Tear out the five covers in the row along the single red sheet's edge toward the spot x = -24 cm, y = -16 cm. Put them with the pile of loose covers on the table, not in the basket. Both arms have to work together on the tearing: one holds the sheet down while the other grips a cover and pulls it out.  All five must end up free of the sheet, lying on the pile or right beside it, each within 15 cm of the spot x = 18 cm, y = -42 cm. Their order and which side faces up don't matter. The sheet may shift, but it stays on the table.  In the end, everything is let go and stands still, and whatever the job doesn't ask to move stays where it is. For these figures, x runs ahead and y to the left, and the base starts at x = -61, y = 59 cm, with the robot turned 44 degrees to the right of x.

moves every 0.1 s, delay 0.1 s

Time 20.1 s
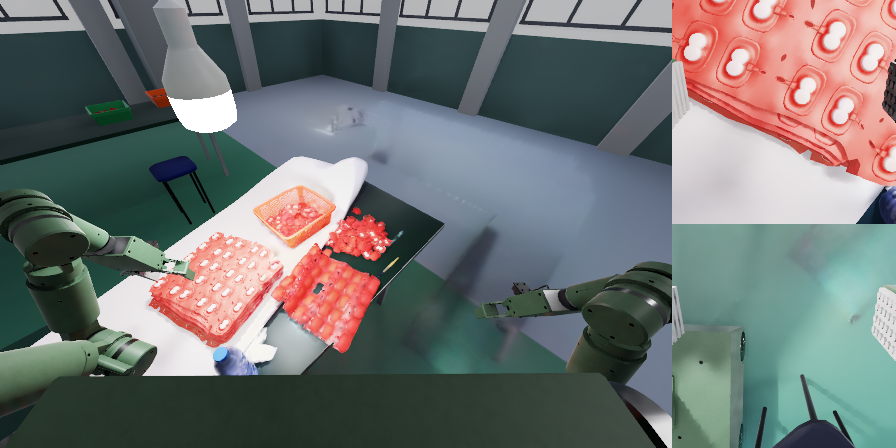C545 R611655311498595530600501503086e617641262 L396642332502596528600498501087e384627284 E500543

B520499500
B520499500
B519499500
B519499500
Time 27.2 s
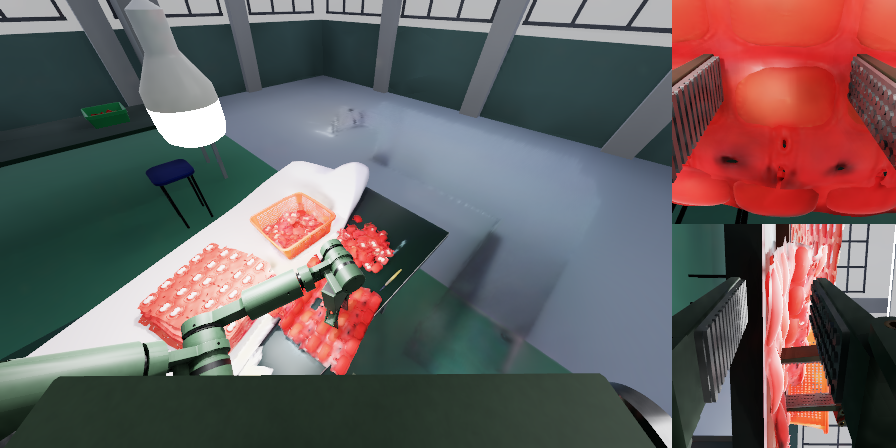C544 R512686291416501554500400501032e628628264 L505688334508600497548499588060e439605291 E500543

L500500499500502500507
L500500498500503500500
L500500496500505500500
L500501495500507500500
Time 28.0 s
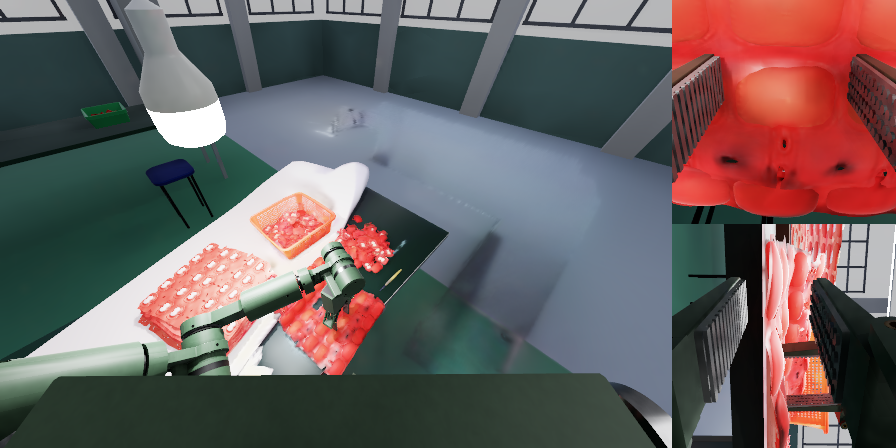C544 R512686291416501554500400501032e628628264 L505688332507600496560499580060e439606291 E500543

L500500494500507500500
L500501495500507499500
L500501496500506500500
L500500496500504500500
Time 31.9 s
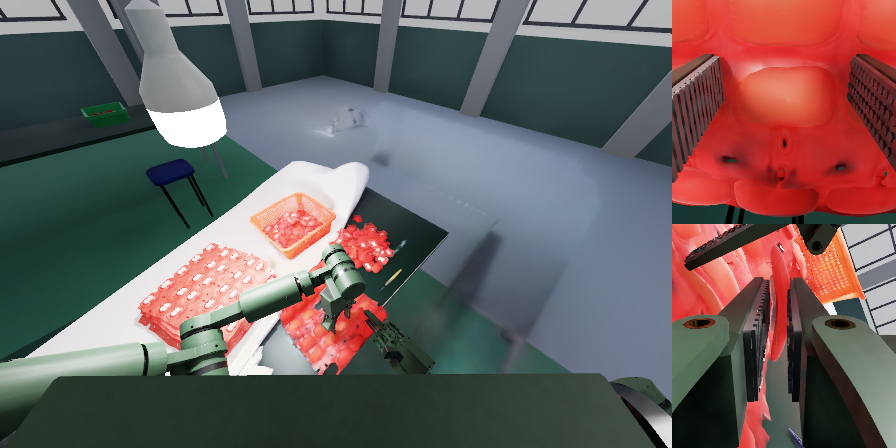C544 R529673338443514581534414539009e640619271 L505688329507600495568499573060e438606291 E500543

R538496550486513510500
R531497554488512510500e508487514
R525497556489512511500
R517497559491512511500
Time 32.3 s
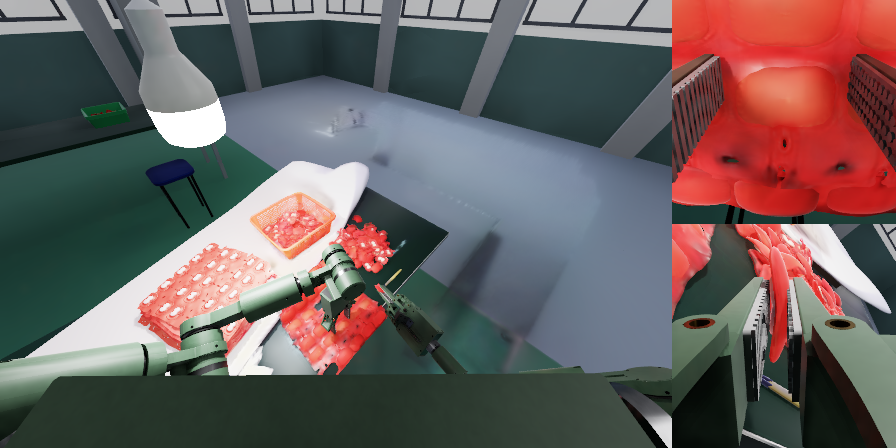C544 R543673361456523587555430546009e644615275 L505688329506600495568499573060e438606291 E500543

R512497560493511512500
R509498561494510512500
R509498561494511511500
R508497561494511511500
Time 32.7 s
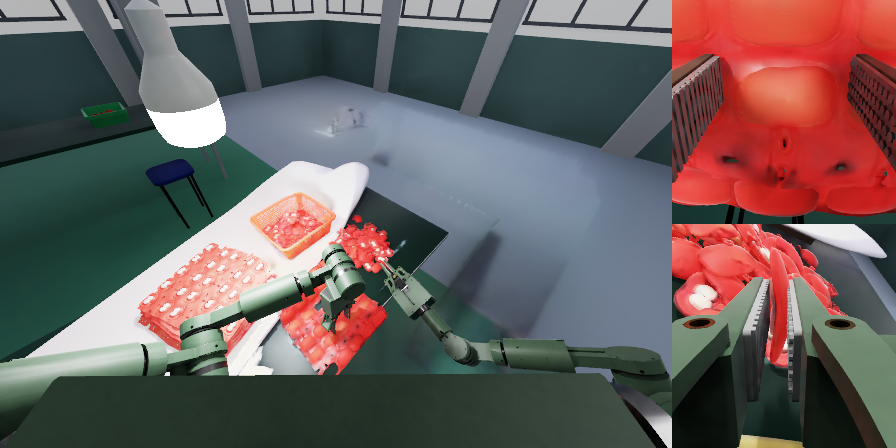C544 R547672387467526591573446542009e637613284 L505688329506600495568499573060e438606291 E500543

R508497561494510512500
R508499559494510511500
R507500557494510511500
R502502547495509510500
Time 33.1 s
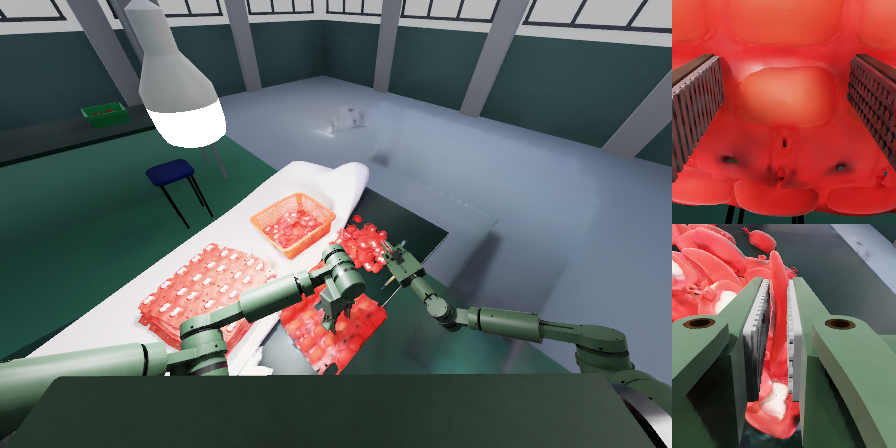C544 R550673413476531592587464534009e626612292 L505688329506600495568499573060e438606291 E500543

R500505538497508509500
R499505525498506506500
R499503515499504503500
R499502507499501502533
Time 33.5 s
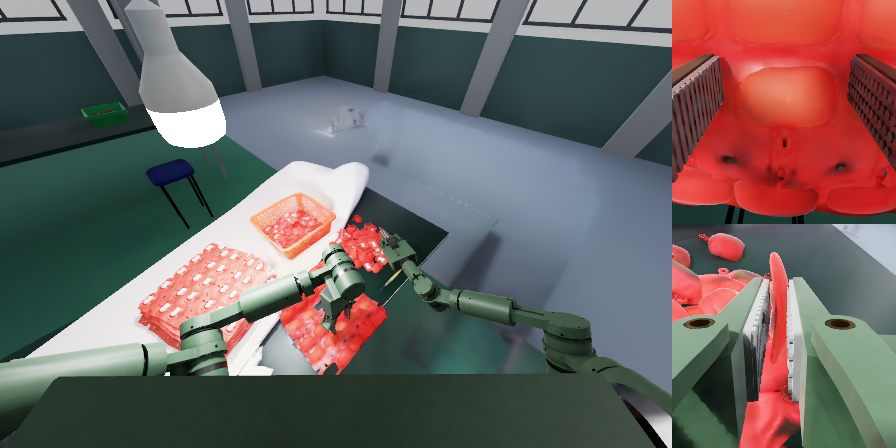C544 R550674424482532593592473527009e617611297 L505688329507600495568499573060e438606291 E500543

R499501501500500501533
R501500500500500500526
R500501500500500500507
hold
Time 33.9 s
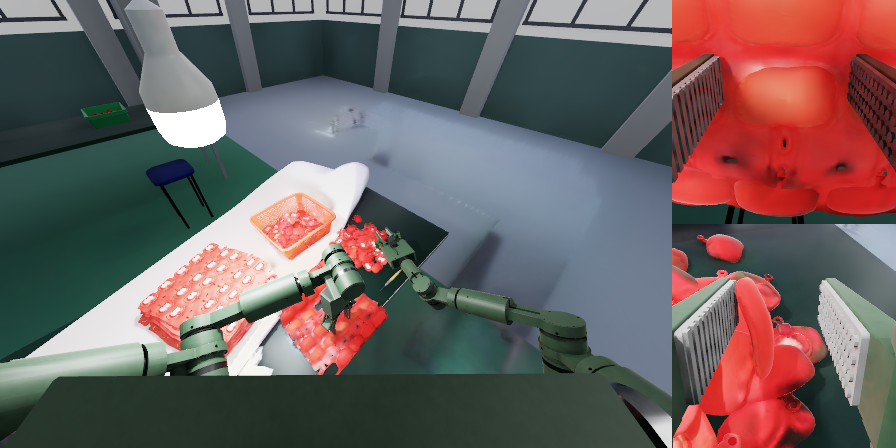C544 R550674425482532593593474527041e615611297 L505688329507600495568499573060e438606291 E500543

hold
hold
R500498494500499499500
R500496488501498497500
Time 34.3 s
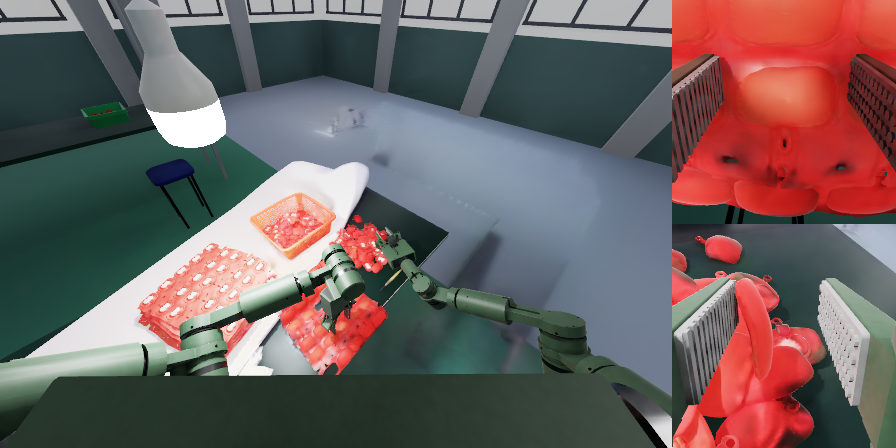C544 R550674425481532593593474527041e616611297 L505688329507600495568499573060e438606291 E500543

R501494474502496494500
R501492462503494492500
R498495451505493491495
R494498442507491489495
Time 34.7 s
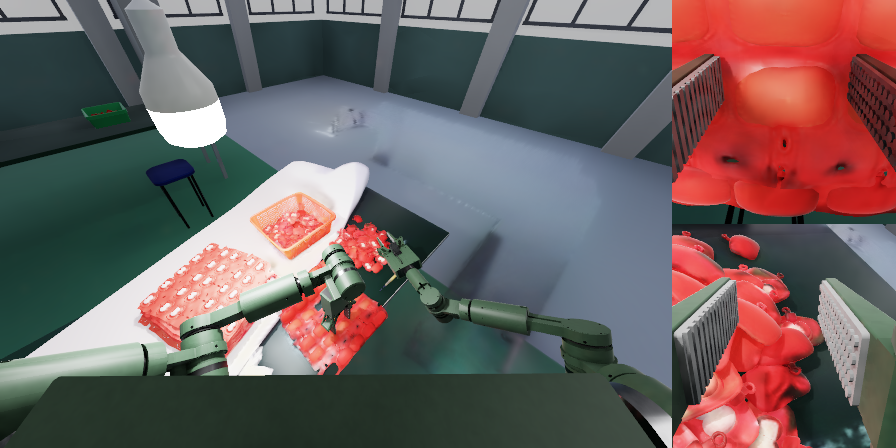C544 R550671409477529593586461533040e627613291 L505688329507600495568499573060e438606291 E500543

R493502438507490488495
R492503437507490488500
R491503437507489488500
R491503437507489488500
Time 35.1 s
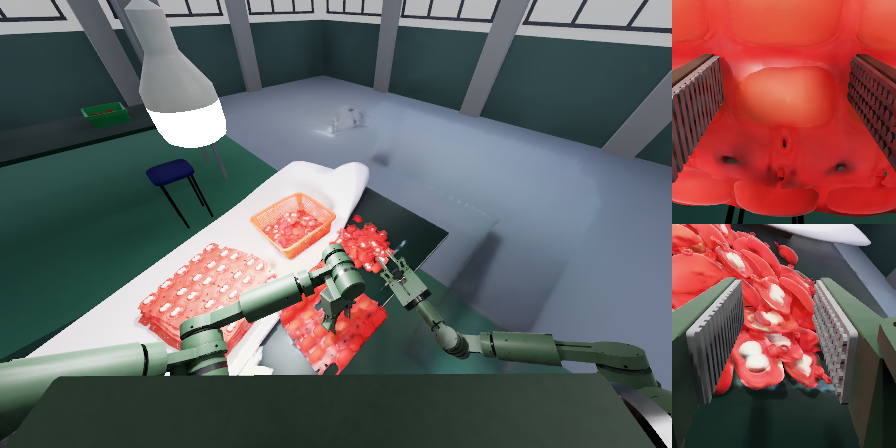C544 R546671382467523592571442540035e638615281 L505688329507600495568499573060e438606291 E500543

R492503437507490488500e516506473
R492504437507490488500e514506474
R492504437508490488500
R491503437508490488500
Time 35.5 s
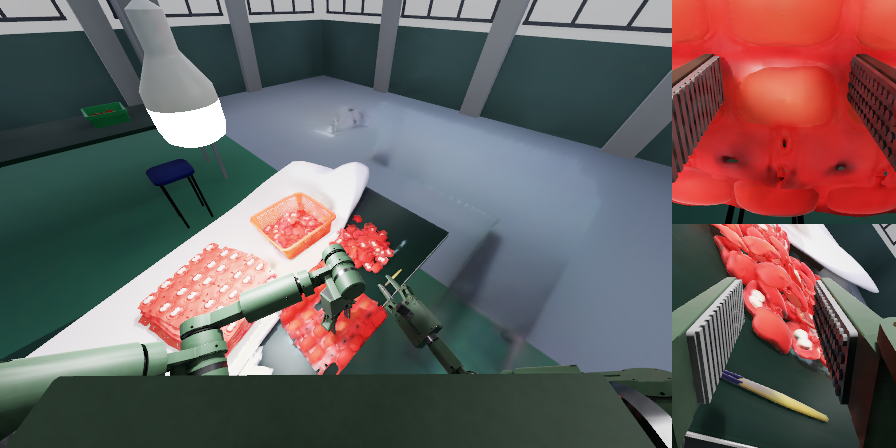C544 R543671358458519589555428542035e644616272 L505688329506600495568499573060e438606291 E500543

R490504437508489488500
R489505437508489488500
R482509441511488487500
R476513445514487487500
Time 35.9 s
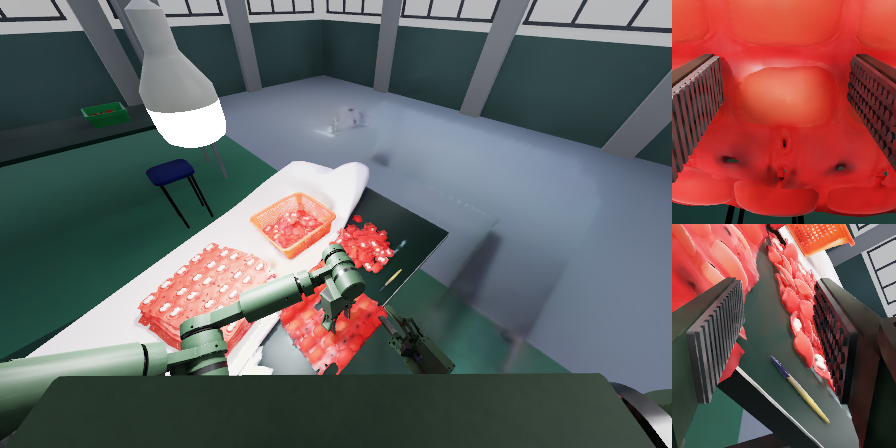C544 R537673328445515582530412536035e645619264 L505688329506600495568499573060e438606291 E500543

R469518451516486488500
R464522456518485489500
R462523461519485490500
R462524464519485490500
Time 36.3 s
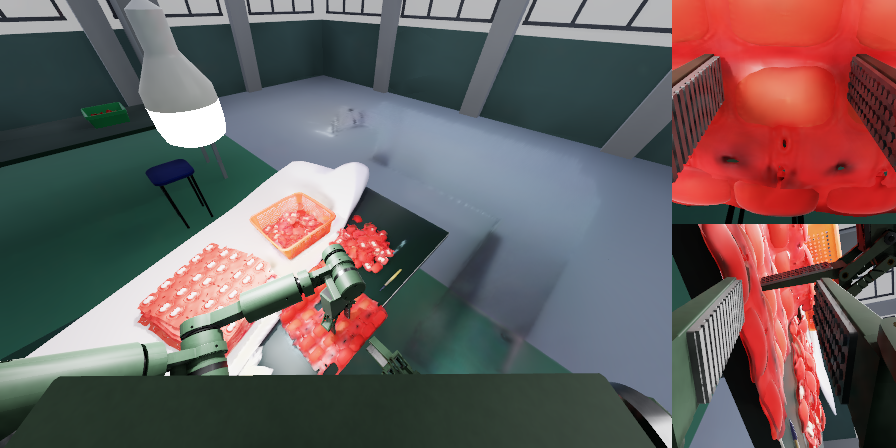C544 R523681308430504571508401514035e636625263 L505688329506600495568499573060e438606291 E500543

R472517475513489493500
R482510484508493496500
R492504493504497498500
R497501498
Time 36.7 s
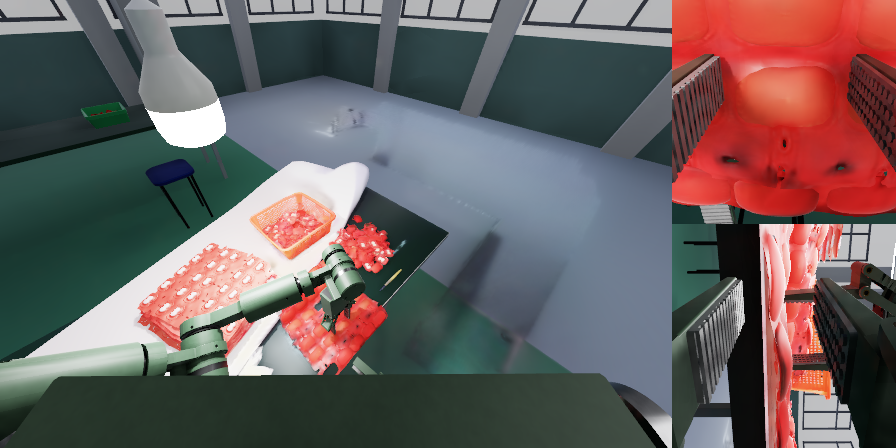C544 R515686301422500563500400500035e627629263 L505688329506600495568499573060e438606291 E500543

hold
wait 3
R496500503
R492500507
R486500511
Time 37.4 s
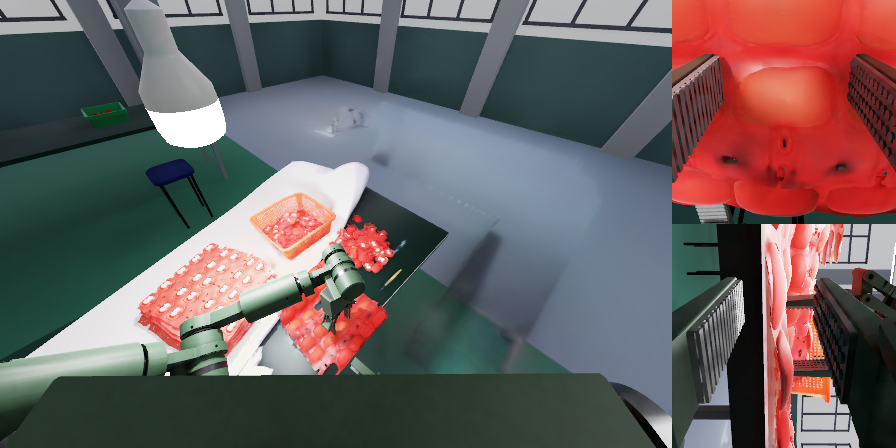C544 R513686302422500563500400500035e625629263 L505688329506600495568499573060e438606291 E500543

R482500514
R485500512
R490500508
R495500504500501500465
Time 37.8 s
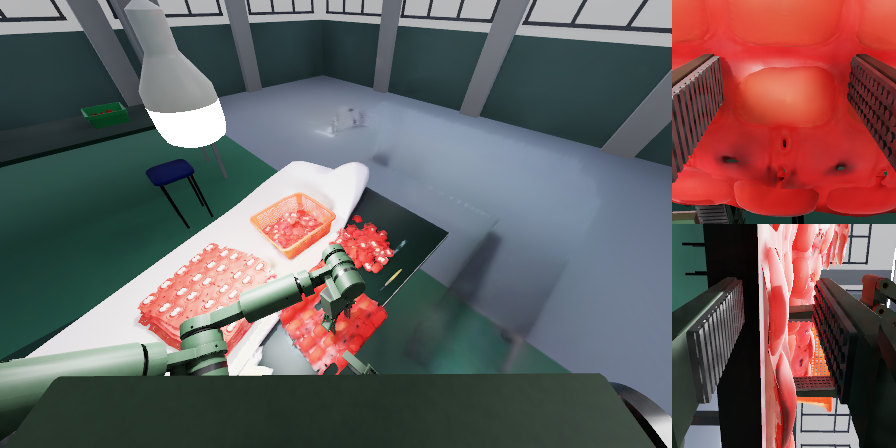C544 R507687306422500563500400500035e621630265 L505688329506600495568499573060e438606291 E500543

R499500501500501500465
R500500499500500500476
R500500500500500500492
R500500500500500500492
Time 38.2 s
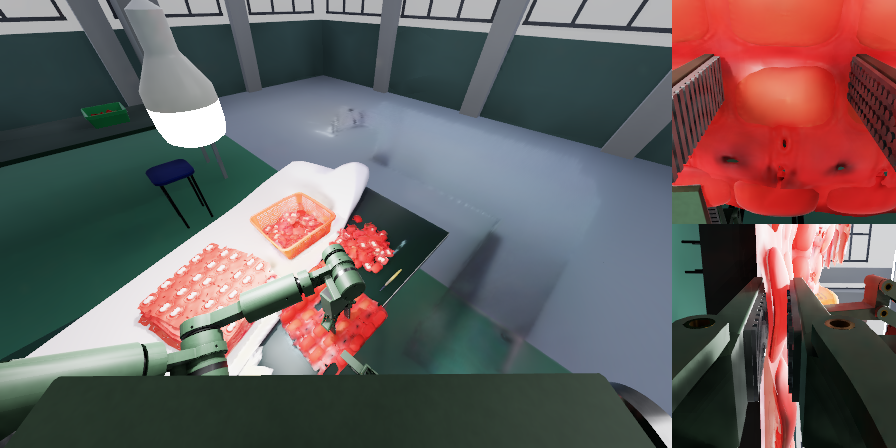C544 R507686307423500564500400500008e621630265 L505688329506600495568499573060e438606291 E500543

R500500500500500500492
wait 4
R500494500500500500507
R500489500
R499478508499501501500
R498468516497502501500
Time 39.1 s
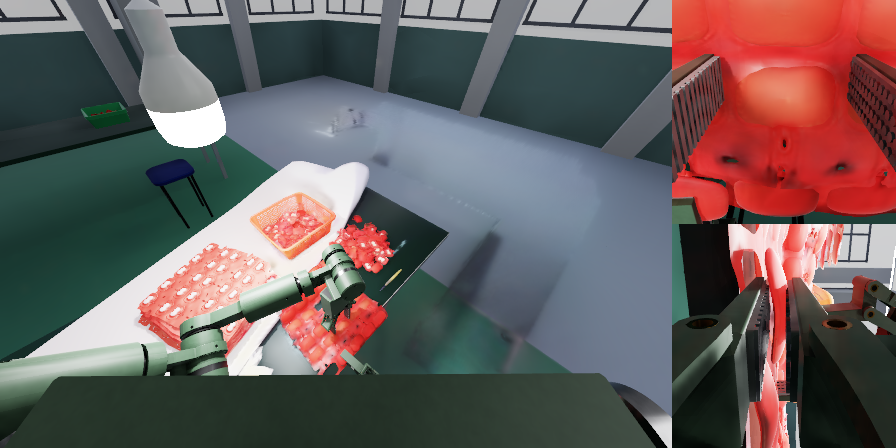C544 R506681308423501564500400501008e625628266 L505688329506600495568499573060e438606291 E500543

R518477532490507506500
R538490545484512511500
R544495548482513512500
R545495549482513512500
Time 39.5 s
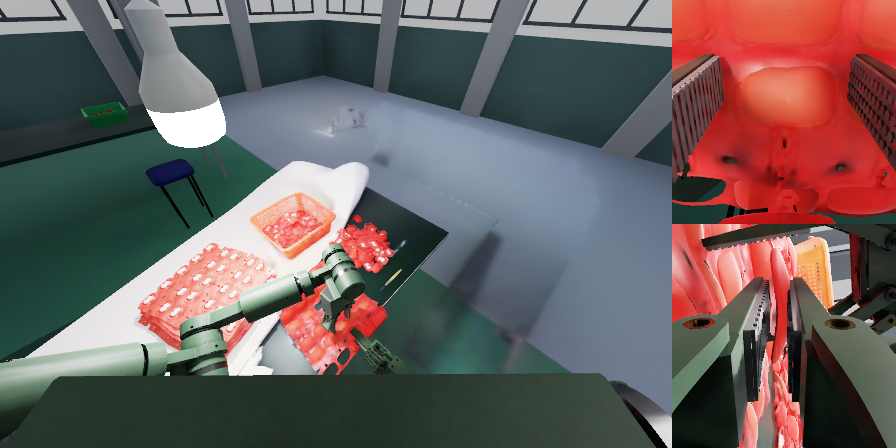C544 R518675325433506574515403521009e635623269 L505688329506600495568499573060e438606291 E500543

R545495549482514511500
R544495549482514512500
R537495553484513513500
R530495556485513513500
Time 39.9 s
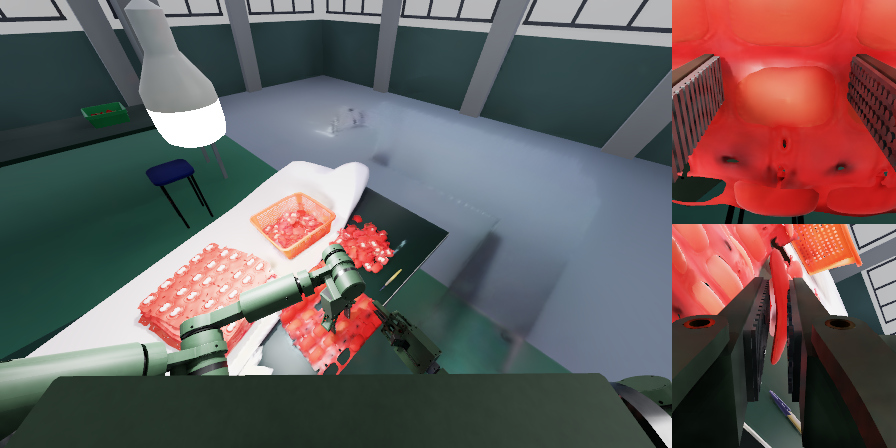C544 R534673344446516582535415539008e643618271 L505688329506600495568499573060e438606291 E500543

R519495561487514514500
R510495564489514515500
R502495564490513515500
R498495564492513514500
